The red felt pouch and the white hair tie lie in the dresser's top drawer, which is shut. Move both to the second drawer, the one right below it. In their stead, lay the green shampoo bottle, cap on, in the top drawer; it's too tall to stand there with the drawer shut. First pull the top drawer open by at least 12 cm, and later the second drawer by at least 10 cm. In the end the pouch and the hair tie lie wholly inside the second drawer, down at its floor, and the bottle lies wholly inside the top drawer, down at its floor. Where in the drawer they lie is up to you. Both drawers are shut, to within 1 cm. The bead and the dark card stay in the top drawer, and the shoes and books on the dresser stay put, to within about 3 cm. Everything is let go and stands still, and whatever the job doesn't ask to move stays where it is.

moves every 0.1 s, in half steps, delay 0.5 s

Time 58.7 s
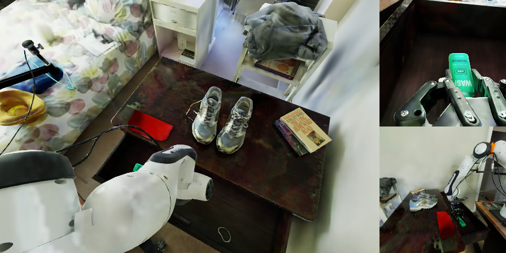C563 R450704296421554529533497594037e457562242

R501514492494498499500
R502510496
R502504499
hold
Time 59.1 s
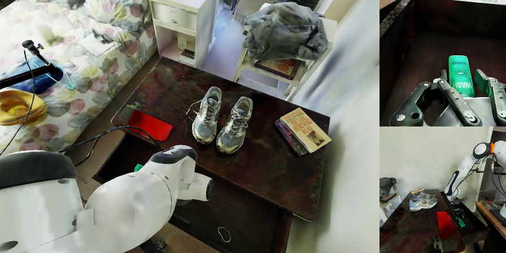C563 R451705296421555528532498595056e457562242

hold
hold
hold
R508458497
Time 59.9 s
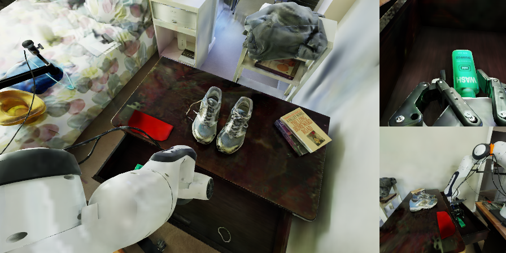C563 R452707294421556526531500595055e457562243

R507330480492484469500
R499332476489482466500
R495338474488482464500
R494342472488482464500
R493346470490482463500
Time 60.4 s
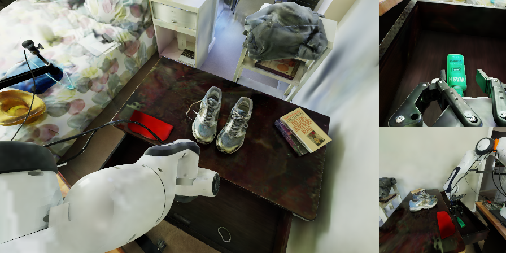C563 R459693295425562523528499596055e450551243

R484390472492488476500
R478432474495494486500
R473470478
R474492479
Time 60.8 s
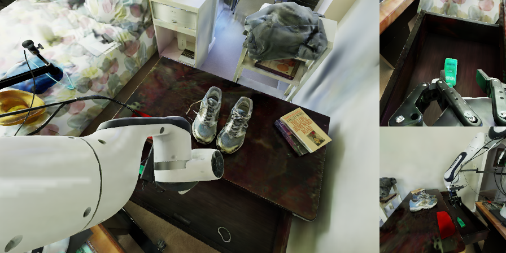C563 R464671294436576513520499598055e434534242

R478500484
R482498486
R489496488
R494492492
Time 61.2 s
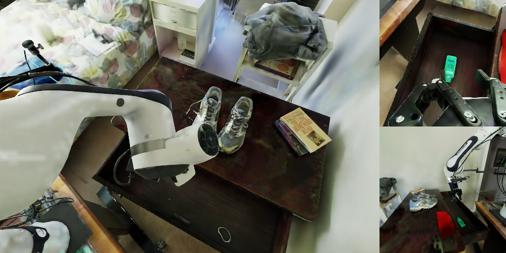C563 R465657293446584508515500599055e420524241

R496490495
R499492498
R498494501
hold
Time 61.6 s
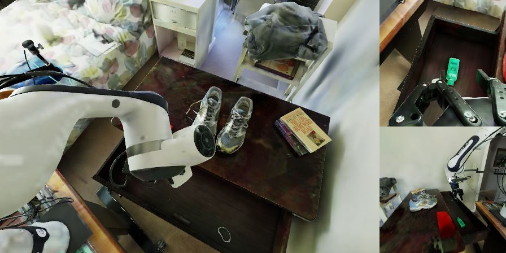C563 R462658291444583508515501599055e419524240

hold
hold
hold
hold
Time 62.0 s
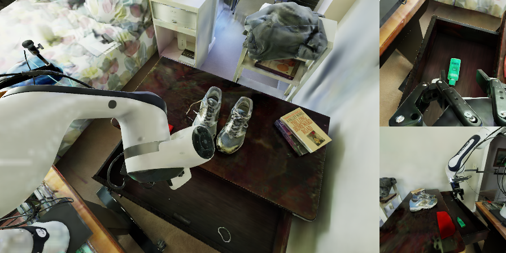C563 R462657291445583508515501599055e418523240

hold
hold
R504506499502498499500e507504500
R518512491503490498500e516508498
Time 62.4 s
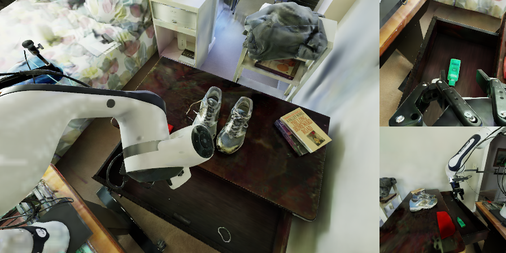C563 R462656291445583508515501599055e418523240

R539524478505482494500e530514497
R565538467509470488500e547522492
R593552458514460485500e566532488
R617566453517450482500e584544482
R636576448520442480500e597554473
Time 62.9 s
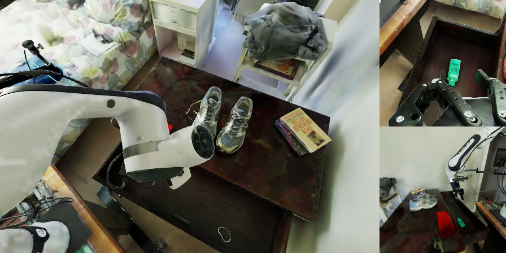C563 R462656290445583507513500599055e418523240

R651584445524436479500e604564462
R663588441528430477500e608572451
R671590437530424477500e607580440
R674590435532422476500e602588429
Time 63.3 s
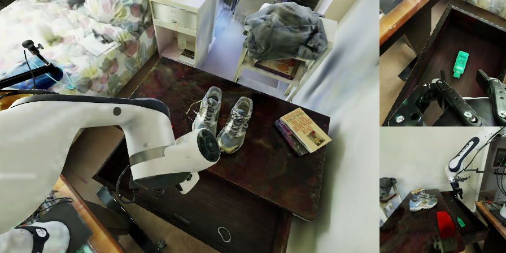C563 R471661282450586500493496600055e423525237

R677588435531420474500e595592419
R674584435531422474500e584596412
R671576435530424473500e573598408
R665570437528428471500e562598406
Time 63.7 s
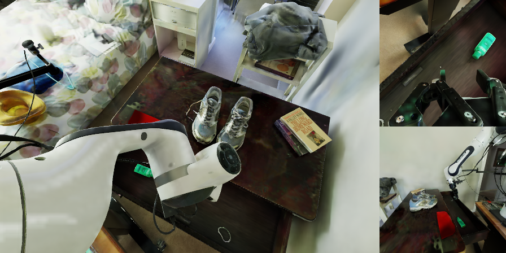C563 R492671269461592493457488590055e435533231

R653562438526434471500e552596409
R641554442522440473500e541592414
R623548448518448474500e532584426
R606540458515458476500e526576438
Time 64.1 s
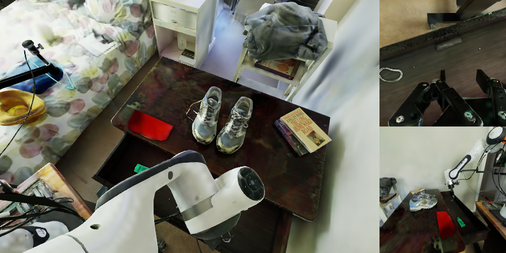C563 R515681255476597492423486562055e445543219

R585534474513466480500e520564453
R561528492509478486500e517550470
R540522507508486491500e514536485
R529518518505492494500
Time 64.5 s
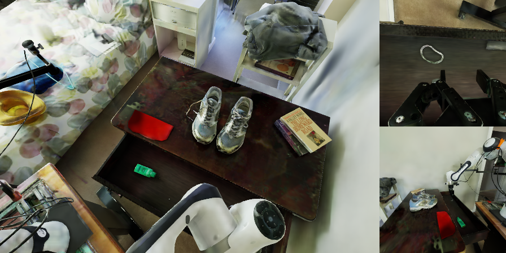C563 R535686241491599495406493533055e450553206

R521516522506496495500
R517514520505498496500
R516516518505498496500
R515516516505498496500
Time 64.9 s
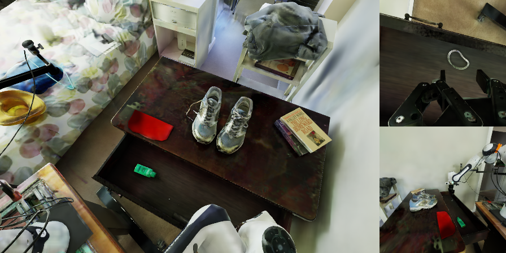C563 R543689234498600498402499520055e451559200

R514516515
R510512510
R506508505
R503502500
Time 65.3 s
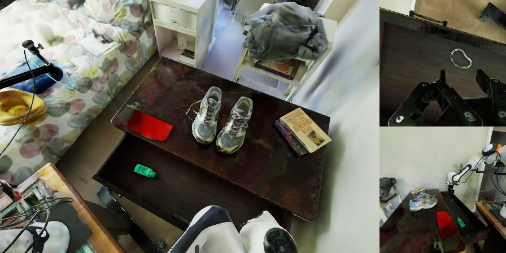C563 R544689235499600498402499518055e452560199

hold
R501498494
R499498496
R499498496
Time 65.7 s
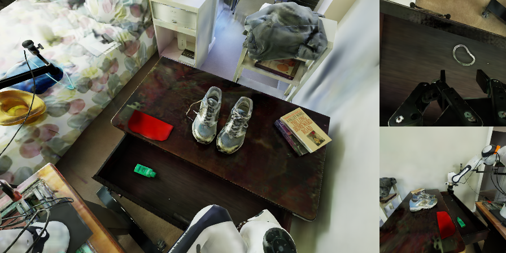C563 R545691238500600501402500518055e453562199

R498498497
R498496497
R498496497
R499496498
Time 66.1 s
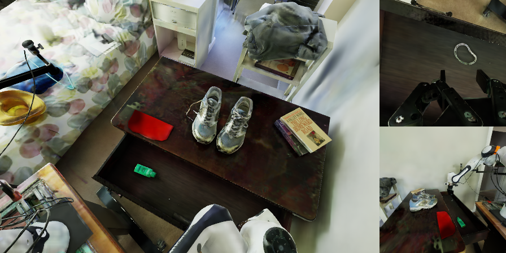C563 R546691238500600501402500518055e453562199

R499496498
R496524488499498498475
R492548479499496498475
R489566476500494500477
R488558487501496502487
R489556496504496502487
R496552501504496502491
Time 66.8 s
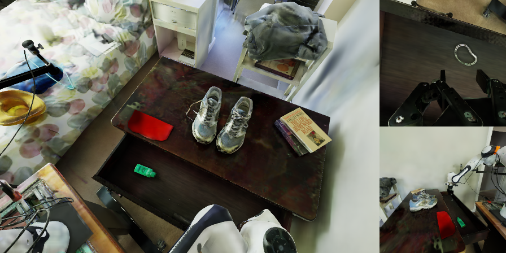C563 R546691237500600500402500517053e453563199

R500548503503498500491
R502540503
R505536506
R506534508
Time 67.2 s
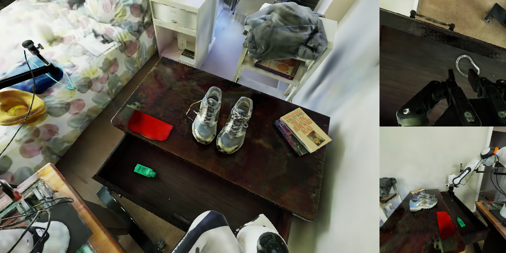C563 R545699232500600498401501515030e454565199

R506532508
R506532508
R504530509
R504530509
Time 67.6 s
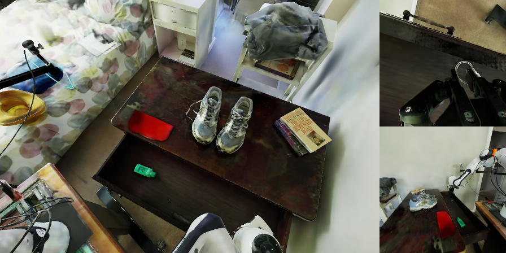C563 R544703232500600498401500513021e455568198

R504530509
R504526509
R504522509
R504518509
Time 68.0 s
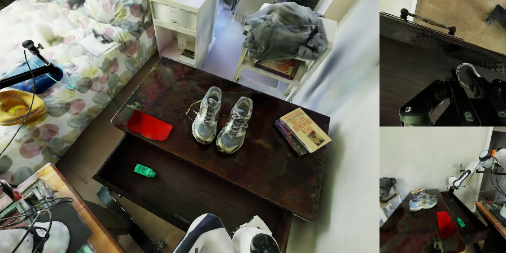C563 R544706231500600498401501513021e456570198

R503516508
R503512508
R502508506
R499508506
